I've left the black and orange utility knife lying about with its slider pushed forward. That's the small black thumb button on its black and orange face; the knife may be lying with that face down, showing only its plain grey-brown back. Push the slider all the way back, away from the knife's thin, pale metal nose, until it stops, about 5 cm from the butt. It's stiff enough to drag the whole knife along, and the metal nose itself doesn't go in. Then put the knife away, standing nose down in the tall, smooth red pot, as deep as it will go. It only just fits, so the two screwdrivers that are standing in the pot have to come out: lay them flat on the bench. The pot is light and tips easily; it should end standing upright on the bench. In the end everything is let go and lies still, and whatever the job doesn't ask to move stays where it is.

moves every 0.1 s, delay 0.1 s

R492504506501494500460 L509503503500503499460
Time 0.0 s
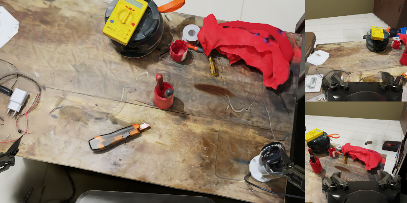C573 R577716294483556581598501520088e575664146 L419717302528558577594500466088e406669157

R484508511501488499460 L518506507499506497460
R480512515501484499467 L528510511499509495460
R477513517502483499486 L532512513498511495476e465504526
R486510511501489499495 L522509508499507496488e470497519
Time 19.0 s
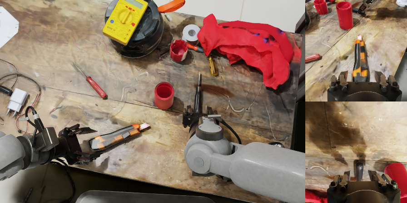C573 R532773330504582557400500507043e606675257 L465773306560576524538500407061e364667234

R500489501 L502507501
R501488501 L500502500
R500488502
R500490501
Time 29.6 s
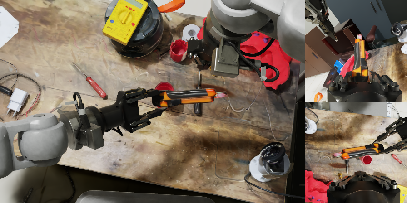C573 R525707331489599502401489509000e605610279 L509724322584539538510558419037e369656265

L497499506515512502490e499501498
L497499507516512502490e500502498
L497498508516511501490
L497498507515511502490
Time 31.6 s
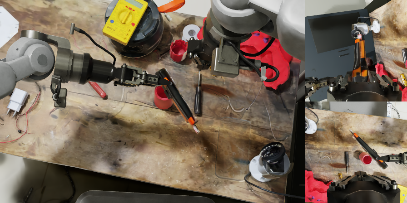C573 R526707331489599502401489509000e604607279 L509718329595530488475591532037e380654281

L499498508516512502490
L499497508516511501490
L499496508516511501490
L499497507515511501490e512484516
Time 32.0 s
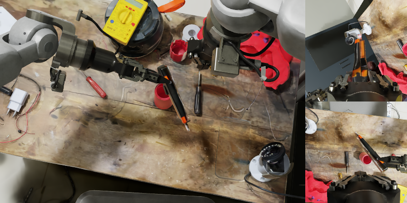C573 R526706331489599502401489509000e604607279 L508717331591536479481581556037e384650287

L500496507515512501490e513482517
L498498507516512502490
L499496508516512502490
L499496507516512501490
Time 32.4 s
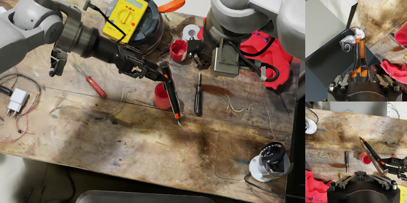C573 R526706331489599502401489509000e604607279 L508716332586544472491566575037e389645293

L500496507516512501490
L499497506515511501490
L500496506516512501490
L500496506516512501490
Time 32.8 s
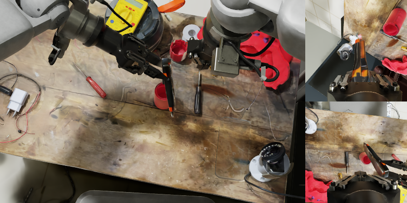C573 R526706331489599502401489509000e604607279 L508714334579552468505547588037e392640296

L500495507516512501490
L499496506516512501490
L500496506515512501490
L500496505515512501490
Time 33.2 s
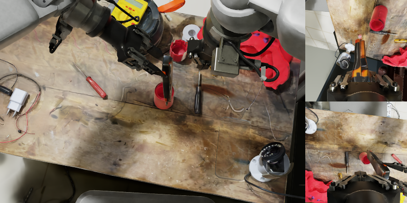C573 R526706331489599502401489509000e604607279 L508713336573560467521526594037e396636299

L500496506516512501490
L500496505516512501490
L501503503510508501490
L501509502505504500490
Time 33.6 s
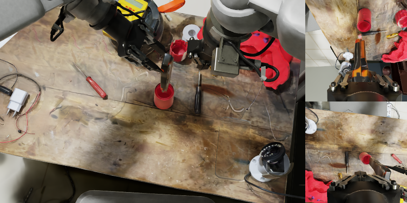C573 R526706331489599502401489509000e604607279 L509712337566568469536508593037e398632301

L499513502
L499511502502500500490
L499508502
L500506501501501500490
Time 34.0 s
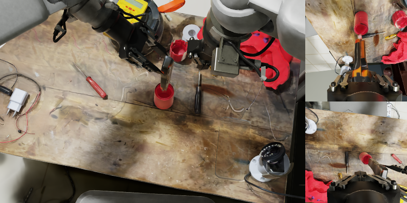C573 R526706331489599502401489509000e604607279 L509716337566569470537505593037e399633301

L500507501501501500490
L500507502502501500490
L499507502
L499504502
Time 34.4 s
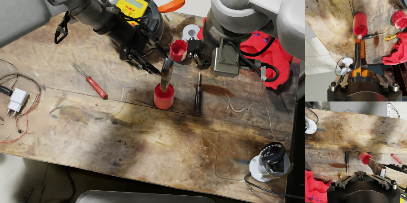C573 R526706331489599502401489509000e604607279 L509719337565569470539503592037e399634302

L499502501
hold
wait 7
L500506501
L499512500500501500490
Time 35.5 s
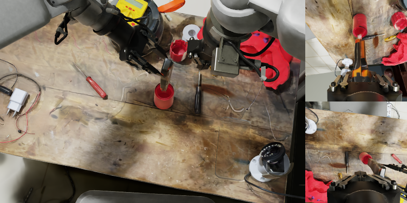C573 R526706331489599502401489509000e604607279 L508720338566569470539503592037e400635302

L499516500
L499516499
L499516499
L500516500
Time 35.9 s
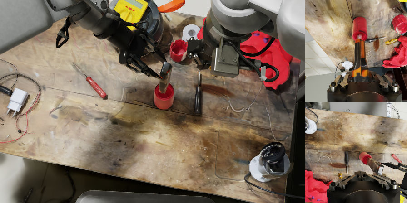C573 R526706331489599502401489509000e604607279 L508726338565569470539503592037e401638302

L501517500
L501517500
L500520500
L500519500
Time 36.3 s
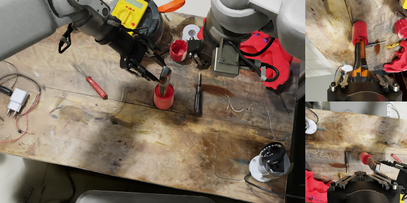C573 R526706331489599502401489509000e604607279 L508733338565569470540503592037e403641302

L500515500
L501512500
L501511501
L500510500
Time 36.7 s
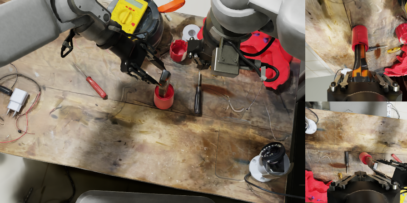C573 R526706331489599502401489509000e604607279 L508738338565569470540503592037e404644303

L500508500
L501507500
L501506500
L501506500
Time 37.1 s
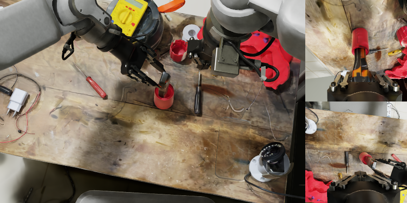C573 R526706331489599502401489509000e604607279 L508741338565569469539503592037e405645303

L501506500
L501505500
L500503500
L500503500
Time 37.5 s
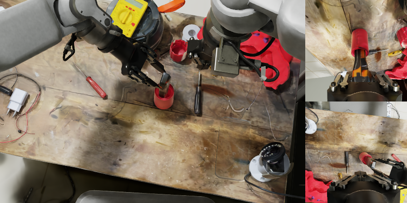C573 R526706331489599502401489509000e604607279 L508742338566569470540503592037e406646303

L500503499
L500502499
L500502499
L500502500
L500502500
L500502499
L500502499499501501538
L500502499499501501538
L499502500500500500533
L499500500500500500515
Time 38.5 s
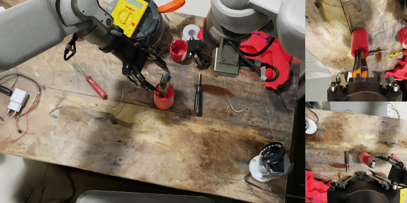C573 R526706331489599502401489509000e604607279 L508743338565569469540503592071e407646303

hold
hold
hold
hold
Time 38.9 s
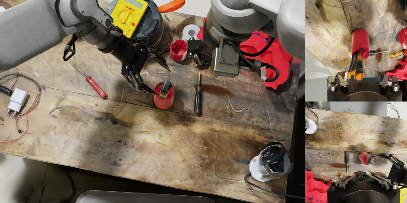C573 R526706331489599502401489509000e604607279 L508743337565569469540504592073e406646303

L492490505
L484481508
L479468513
L479460512
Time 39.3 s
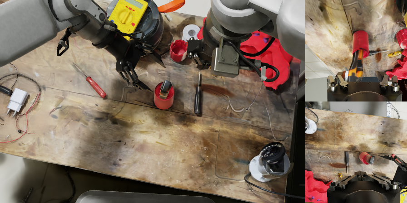C573 R526706331489599502401489509000e604607279 L502737340564570468540505591073e403642302

L483457512
L485459510
L492475505
L498491502
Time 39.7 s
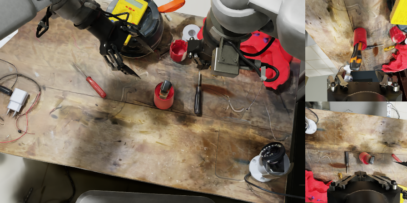C573 R526706331489599502401489509000e604607279 L496722344565570469540503592073e398636301

hold
hold
hold
hold
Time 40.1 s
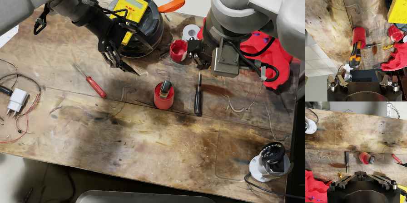C573 R526706331489599502401489509000e604607279 L496722343565569469540503591073e398635301

hold
hold
hold
hold
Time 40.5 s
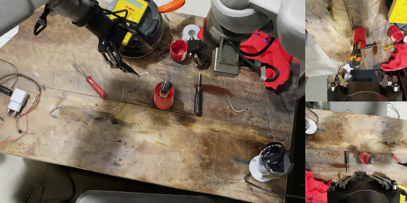C573 R526706331489599502401489509000e604607279 L497722343565569469540504591073e398635301

hold
hold
hold
hold
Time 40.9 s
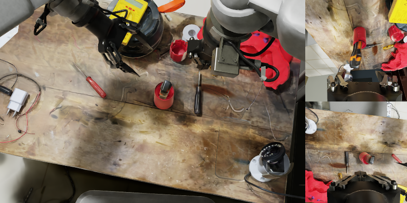C573 R526706331489599502401489509000e604607279 L496722343565569469540504591073e398635301

hold
hold
hold
hold
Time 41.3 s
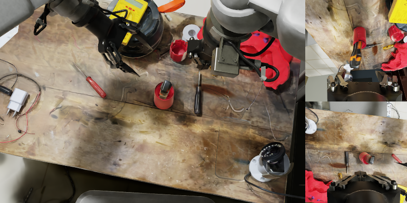C573 R526706331489599502401489509000e604607279 L496722343565569469540504591073e398635301

done
